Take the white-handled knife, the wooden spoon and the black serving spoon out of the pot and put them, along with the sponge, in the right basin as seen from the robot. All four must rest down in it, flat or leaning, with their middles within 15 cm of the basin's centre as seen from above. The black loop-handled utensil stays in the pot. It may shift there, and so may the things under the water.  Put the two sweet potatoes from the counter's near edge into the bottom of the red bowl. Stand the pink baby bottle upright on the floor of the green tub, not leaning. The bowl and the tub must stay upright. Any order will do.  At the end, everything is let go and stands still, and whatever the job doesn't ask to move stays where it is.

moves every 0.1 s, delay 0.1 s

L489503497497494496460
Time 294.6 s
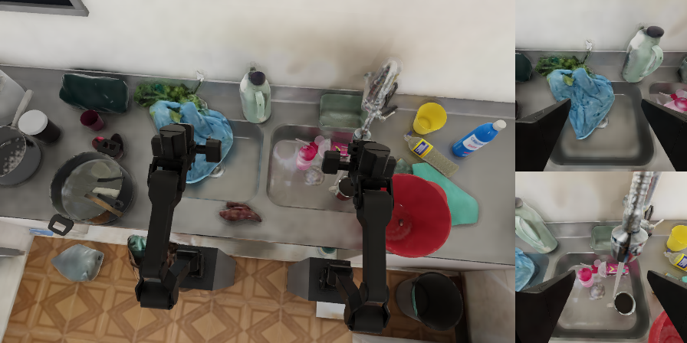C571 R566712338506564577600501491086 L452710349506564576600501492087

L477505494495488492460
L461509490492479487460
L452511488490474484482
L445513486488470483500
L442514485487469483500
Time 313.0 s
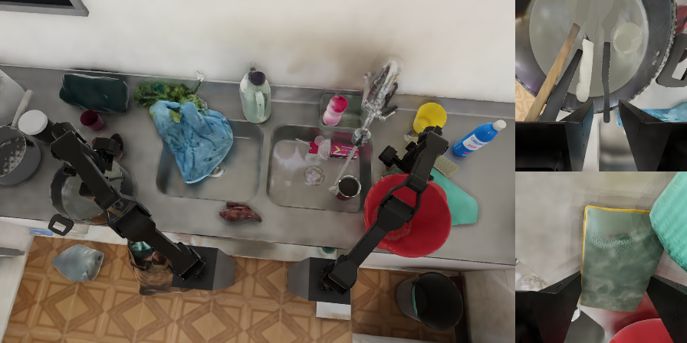C571 R624778340495600492574499433064 L378742331492600500509501600029

R489501509
R487499511
R488496510500498500490
R494487507500491499490
R497480505500485498490
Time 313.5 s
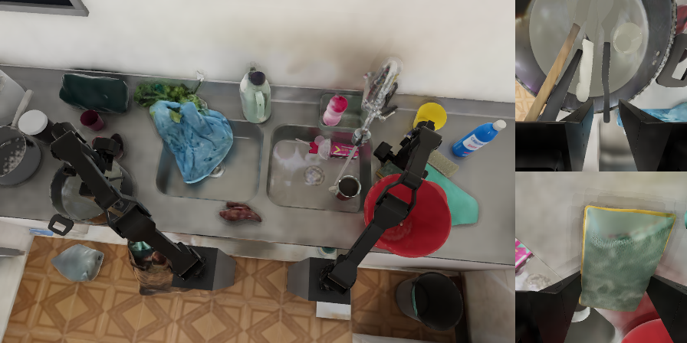C571 R619777344496600493577499436063 L378742331492600500509501600029

R499473502502482497490
R499469500503482496490
R497465503505484496490
R496463505506486496490
R495454515514487495490
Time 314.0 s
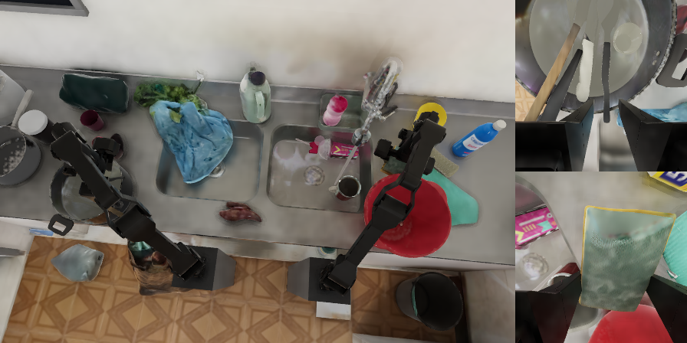C571 R619761345503600498592497460063 L378742331492600500509501600029

R493447523520488495490
R490438515526491494490
R486435503528494494490
R480443481527497495490
R476451465525500497490
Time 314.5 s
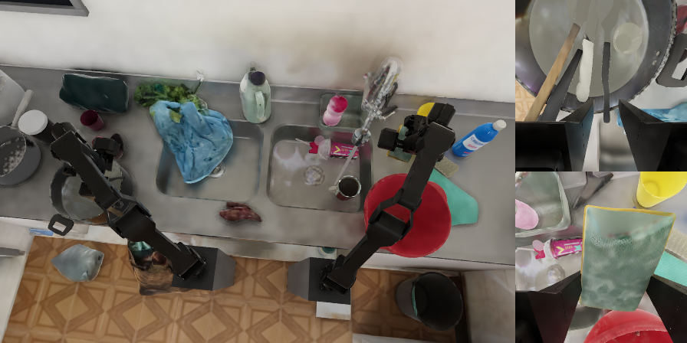C571 R613733349510591540596501473063 L378742331492600500509501600029

R468466455519502498490
R462475452515503498490
R454487454510504497490
R450495457508505497490
R446505462506502498490
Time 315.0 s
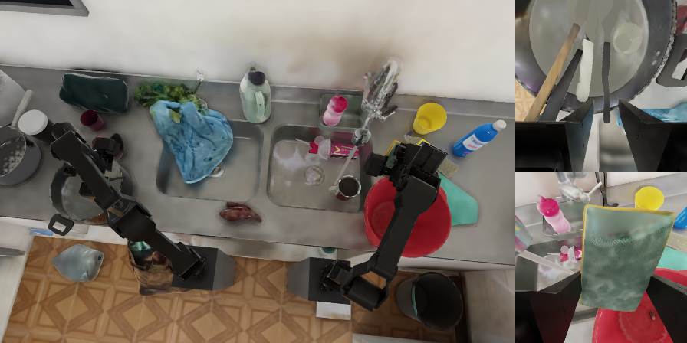C571 R593722327517578560595503469063 L378742331492600500509501600029

R444511467506499499490
R442523482503494500490
R443532495501490501490
R448541510498486502490
R454545518496485502490
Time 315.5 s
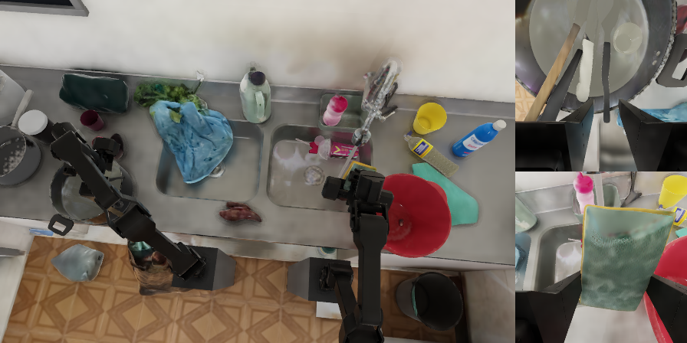C571 R565734320509575565598505481063 L378742331492600500509501600029

R461550524492485502490
R464552526490486502490
R469556524484489501490
R473559522479491499490
R476560516471493497490
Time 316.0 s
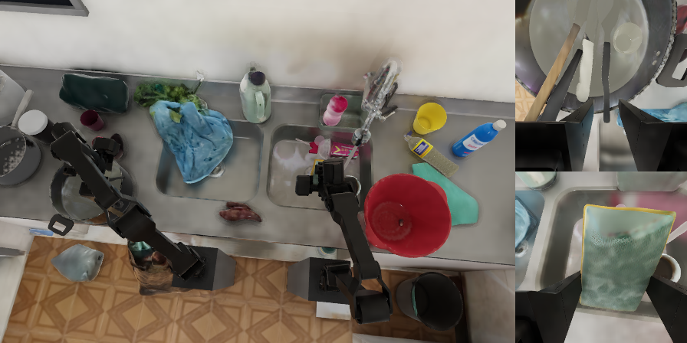C571 R548761331495589546600505501063 L378742331492600500509501600029

R479561511467495496490
R481559501467497495490
R484556493469499494490
R489543490478500495490
R493532492487500497490
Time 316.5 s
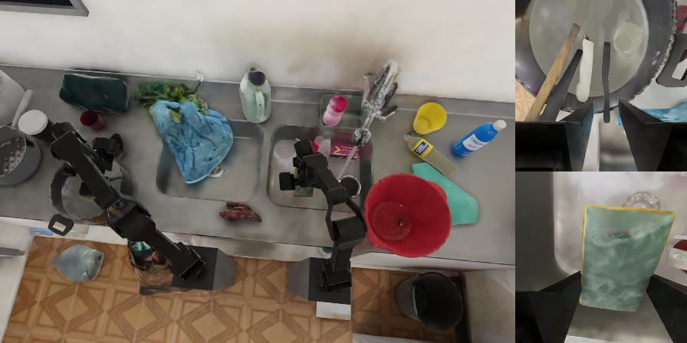C571 R539788330501600495600499505063 L378742331492600500509501600029

R497516497495500499490
R500505500
hold
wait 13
R501512500
R501525500
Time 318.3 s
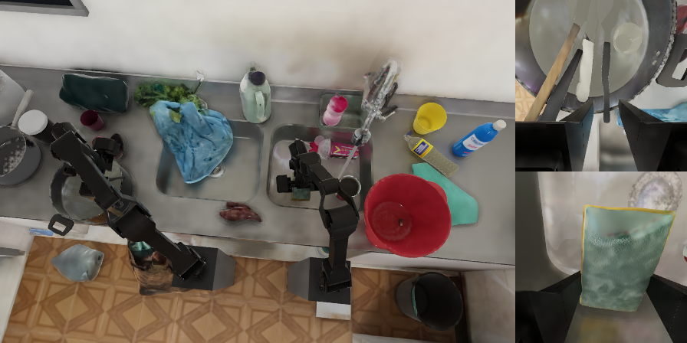C571 R538793329502600491600498505063 L378742331492600500509501600029

R502533500
R502535499
R501528499
R501519499
R500514501
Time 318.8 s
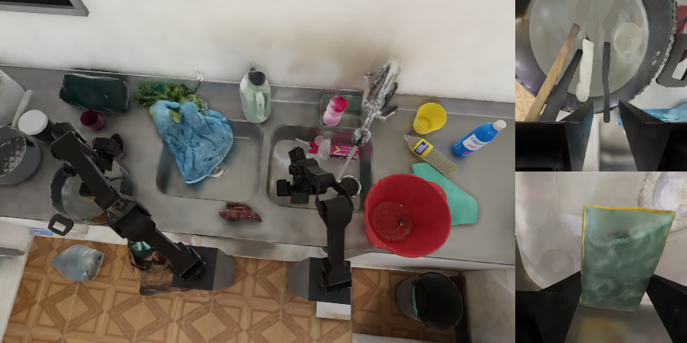C571 R539807329502600491600498505063 L378742331492600500509501600029

R500513500
R500507500
R500502500
hold
hold
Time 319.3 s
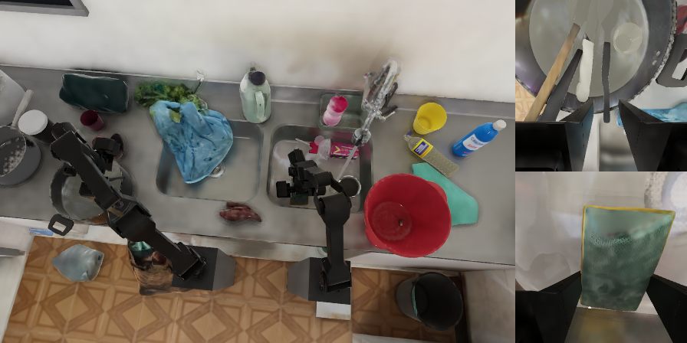C571 R539811329502600491600498505063 L378742331492600500509501600030

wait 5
R501500499500500500522
R500499500500500500522
R500498501500500500521
R499498501
R500500500
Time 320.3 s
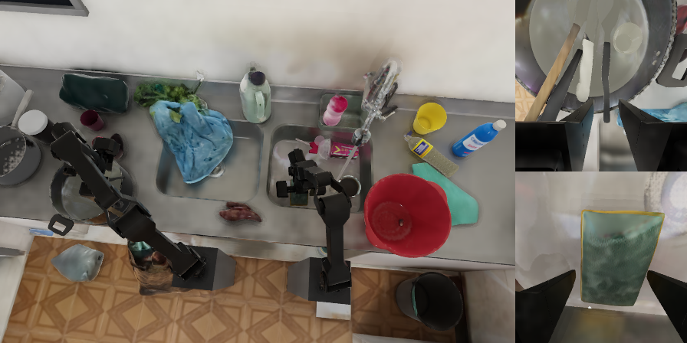C571 R539810329502600491600498505084 L378742331492600500509501600030

hold
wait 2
R500488500
R500475499
R499465499501499500500
R498462499501497500500
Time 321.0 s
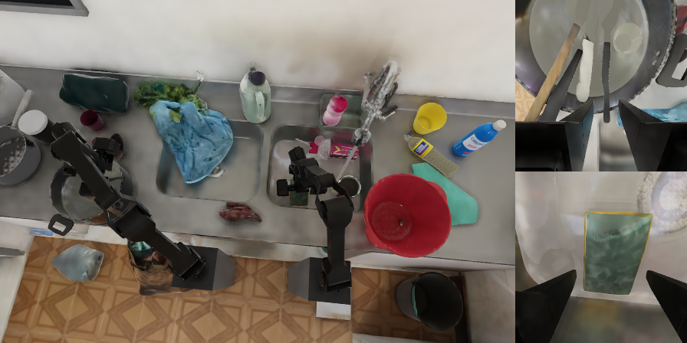C571 R539802329502600491600498505084 L378742331492600500509501600030

R489451499503489500500
R482442498505481499500
R469442493507472497500
R462445489509468495500
R453454480509464493500
